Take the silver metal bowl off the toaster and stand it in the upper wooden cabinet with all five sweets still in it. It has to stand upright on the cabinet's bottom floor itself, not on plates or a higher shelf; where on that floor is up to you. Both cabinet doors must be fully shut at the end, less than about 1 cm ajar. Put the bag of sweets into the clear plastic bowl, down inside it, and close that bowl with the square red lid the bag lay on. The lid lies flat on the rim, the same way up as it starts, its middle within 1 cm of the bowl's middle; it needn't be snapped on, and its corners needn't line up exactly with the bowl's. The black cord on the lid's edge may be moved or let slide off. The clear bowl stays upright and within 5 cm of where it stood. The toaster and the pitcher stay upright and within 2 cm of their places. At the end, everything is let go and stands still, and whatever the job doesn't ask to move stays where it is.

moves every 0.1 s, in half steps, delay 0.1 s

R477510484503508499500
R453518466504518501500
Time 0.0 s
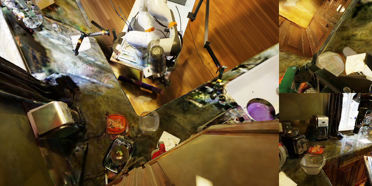C577 R533778328516596476586475455085e518718463

R430526450507526500500
R439522454506522502500
R435524449507522500500
R433522445507524500500
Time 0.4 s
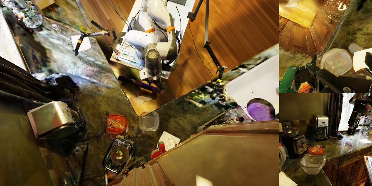C577 R526781324514596476581475447085e520716459

R424520437507528500500
R441512448507522500500
R439514444507524500500
R435514442509526501500
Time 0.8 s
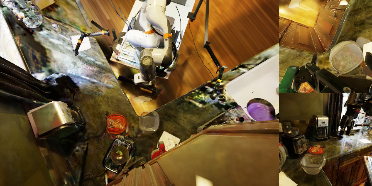C577 R516786317511597478574477437085e521712450

R425518435509528501500
R440512445506522502500
R440516443507522500500
R435518439509524501500
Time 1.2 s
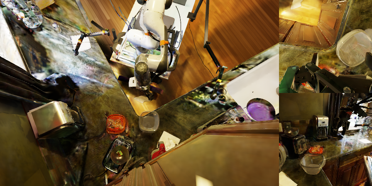C577 R508788312509597480567479429085e520710443

R427520434509528501500
R441516444506522502500
R439518440507524500500
R436520438509526501500
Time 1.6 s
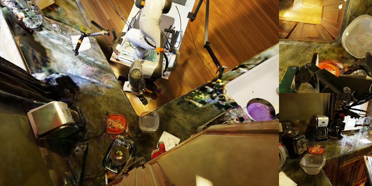C577 R499792306507598482558481421085e518707433

R427522434508528503500
R441516444506522502500
R441518441506522502500
R436520438509524501500
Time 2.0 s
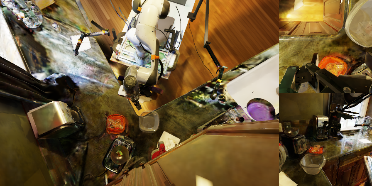C577 R489796299505599485548484413085e513706422

R428522432509528501500
R443516442506522502500
R439520440507522500500
R434520436507524500500
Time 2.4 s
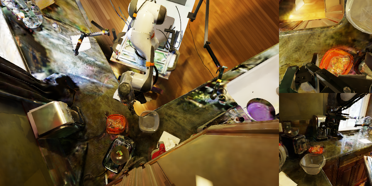C577 R481799293503599487538487409085e509705414

R425522433507528500500
R441518444507522500500
R438520441507524500500
R435522439507526500500
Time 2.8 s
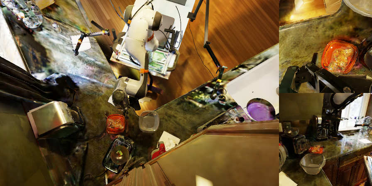C577 R472803286502599490527490404085e502707404

R425522435509528501500
R440516450507522500500
R436520448510522499500
R431520449511526498500
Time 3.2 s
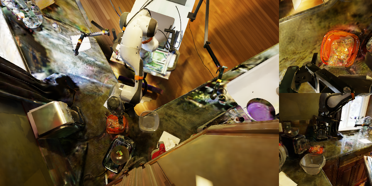C577 R464806280500600492517492402085e496709396

R426520445511528498500
R436516452510522499500
R443516456510520499500
R449514461508518498500
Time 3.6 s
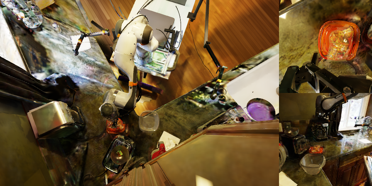C577 R455809274500600495506495400085e490713388

R456510465507516500500
R459508468507514500500
R465506474507512500500
R471504478507512500500
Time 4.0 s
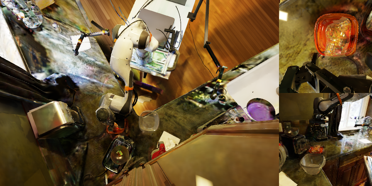C577 R450811270500600497499497400085e486717383

R475502480506510502500
R476500482506510502500
R478500483506508502500
R478500483506508502500
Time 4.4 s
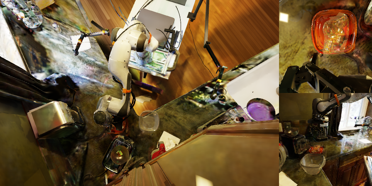C577 R447812267501600498495498400085e484719380

R482500488506506502500
R487500491506506502500
R490498493505504503500
R493496496505504503500
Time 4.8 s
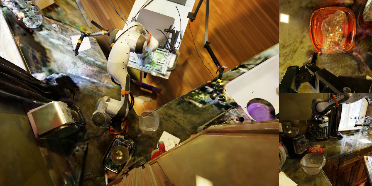C577 R445813266501600498493498400085e482721378

R493494496
R495494497
R495496497
R495500497
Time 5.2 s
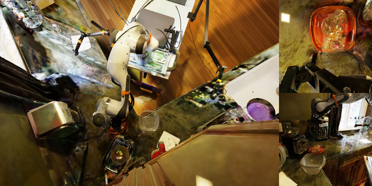C577 R445813266500600500492500400085e482721377

R497502498
hold
hold
hold
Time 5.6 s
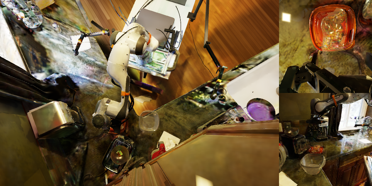C577 R444813265500600500491500400085e482722376

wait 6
R498528503
R492558504
R489570505
R486590503
R484598502496498499500
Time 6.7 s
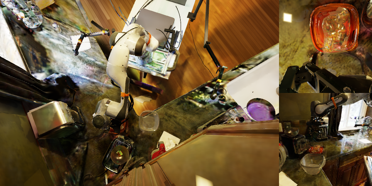C577 R444818266500600502491502400085e481723375

R487588501
R488590499
R490586501496496502500
R490580501496496502500
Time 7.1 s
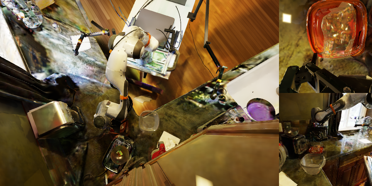C577 R442832267501600502490502400085e479726372

R493558500496496502500
R497550498494496501500
R498542496494496501500
R498540499494496501500
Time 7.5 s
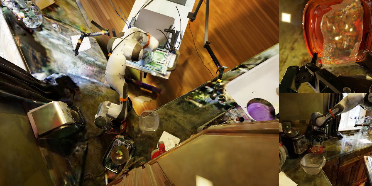C577 R441841267500600502491502400085e477729370

R498538499
R498534499
R498530499
R497528498
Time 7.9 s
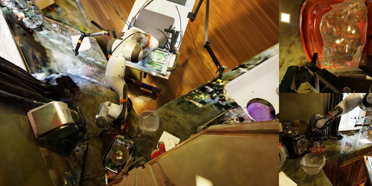C577 R441845267501600502491502400085e476731369

R497526498
R497526498
R498522499
R498516499
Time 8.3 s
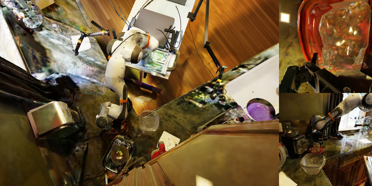C577 R441848267501600502491502400085e476732368

R498510499
R497508501
R497506501
R499506502
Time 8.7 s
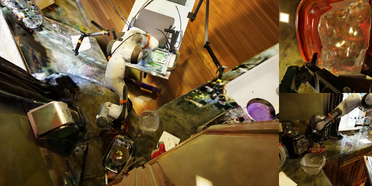C577 R441849266500600501491501400085e476732367

R501504503
R501500503
R501496503
R501494503
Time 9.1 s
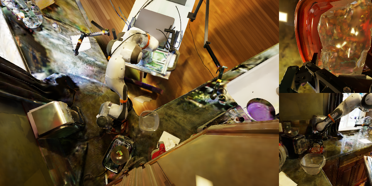C577 R441850266500600500492500400085e476732367

R501494503
R501494503
R501496503
hold
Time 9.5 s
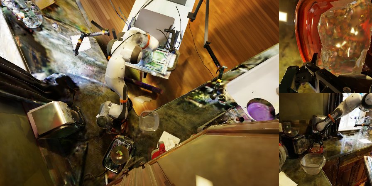C577 R441850266500600500493500400085e476732368

hold
hold
hold
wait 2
R500500500500500500460
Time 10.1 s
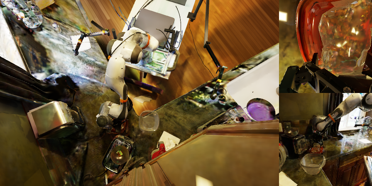C577 R441850267500600500493500400085e476731368

R500500500500500500460
R500500500500500500460
R500500500500500500460
R500500500501500498460
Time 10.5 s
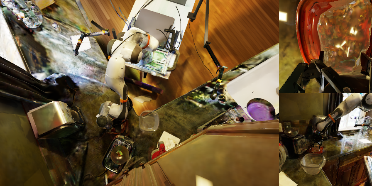C577 R441849267500600500493500400062e476731368

R500502500501500498460
R500502500501500498460
R502502501501500498460
R502502501
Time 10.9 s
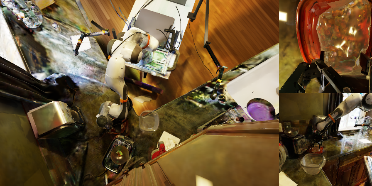C577 R441849267500600500493500400062e476731368

R503502499
R503502499
R503500499
R502454501
R502408504
R507364504
R513334506499500502490
R544338506497496505490
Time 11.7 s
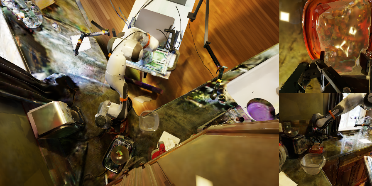C577 R441839268500600501493501400062e478728371

R576354505497494508490
R599400504499490509490
R608440508498492511490
R603468512499492512490
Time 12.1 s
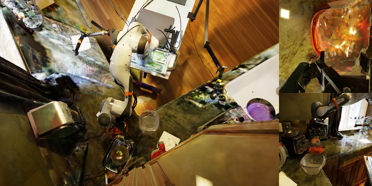C577 R450818267497600500498500400062e485720377

R569486513499496512490
R563490511498496513490
R563490506497496515490
R577490504496494517490
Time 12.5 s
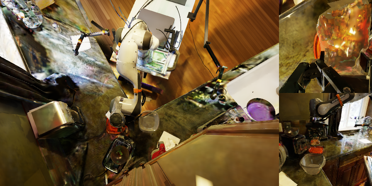C577 R464816268494600501503501400062e491717380

R562490501495496514490
R568488500494496516490
R569488498493494514490
R577488496493494517490
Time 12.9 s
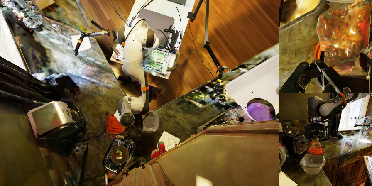C577 R476815269490599501507502400062e495715382

R563490496493496514490
R565488496493496514490
R570488496493494514490
R574488497492492516490
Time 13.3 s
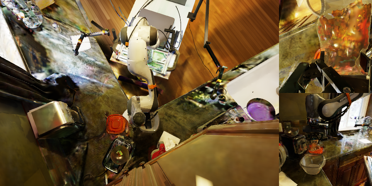C577 R487814269485599501511502401062e498714383

R563488496493494514490
R555488496492496512490
R546488497493498510490
R538490497493498510490
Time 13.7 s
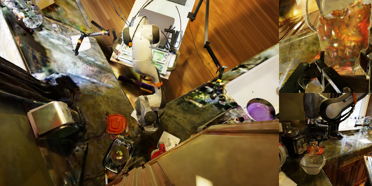C577 R498814269481598499516502401062e501714384

R533490498495498511490
R529490500495498511490
R524490500496500509490
R520490499494500508490
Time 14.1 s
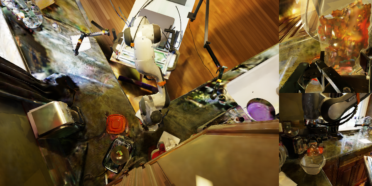C577 R503813269478598497518501402062e503714384

R517490500496500507490
R516490498496500507490
R516490498496500507490
R511490498496502507490
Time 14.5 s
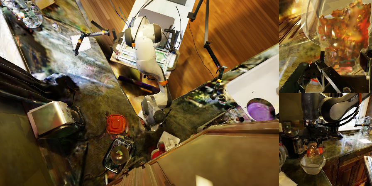C577 R507813269478597497519501402062e503714384

R508490498496502507490
R503490499496502507490
R499490497496502507490
R498490499496502507490
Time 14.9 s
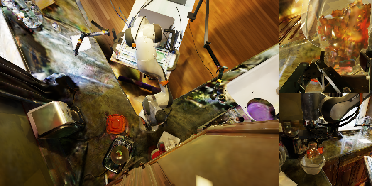C577 R508813269477597497520501402062e504714384

R498490499496504507490
R500492500497502505490
R502494501
hold
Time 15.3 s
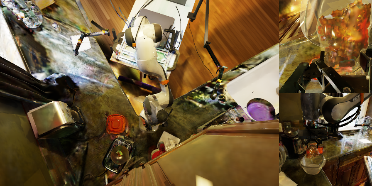C577 R508812268475597495519500402062e504714384

hold
hold
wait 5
R498532499
R498562499
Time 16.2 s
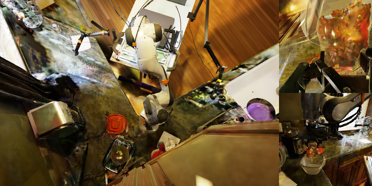C577 R508812269474596495519500402061e504713384

R501574496
R502590489
R505594486
R504590483
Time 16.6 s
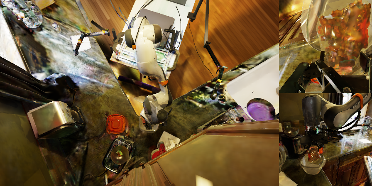C577 R507823271473596497519502402061e503715382

R502566482
R502554482
R502546482
R503544485
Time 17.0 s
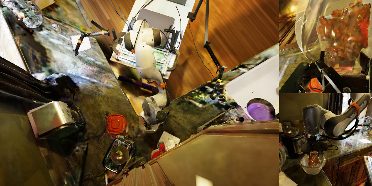C577 R507831270473596497519502402061e502717378

R505542486
R505538486
R506534484
R506532484
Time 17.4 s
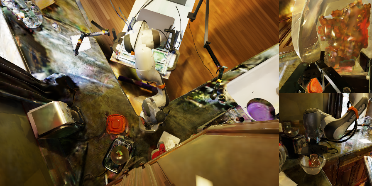C577 R507835271474596497519502402061e502718376

R506532484
R505532486
R505528486
R505522486
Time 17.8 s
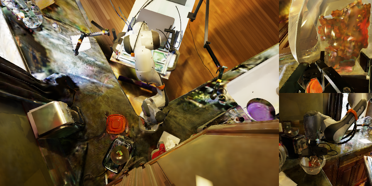C577 R507838270474596497518502402061e502719375

R506516484
R506512484
R506512484
R506512487
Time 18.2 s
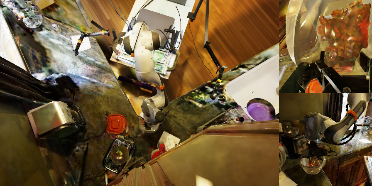C577 R507839270474596496519501402061e502719375

R504508491
R503504492
R502500494
R499496494
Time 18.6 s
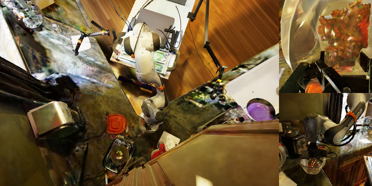C577 R508841269474597495519500402061e502720374

R501496496
hold
hold
hold
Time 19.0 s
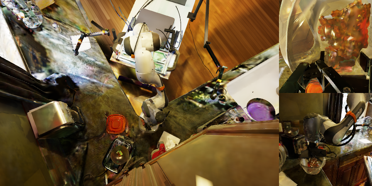C577 R508840268474596495519500402061e502720374

hold
R499500502502500501514
R499500502502500501514
R499500502502500501514
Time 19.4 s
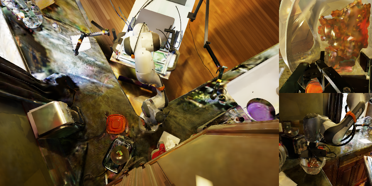C577 R508840268474597495519500402065e502720374

R498500503502500501507
R498500503
R498500503
hold
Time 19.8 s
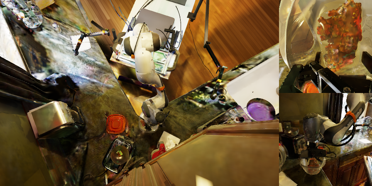C577 R508840268474596495519500402076e502720373

hold
hold
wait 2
R512456503499502497500
R523410506
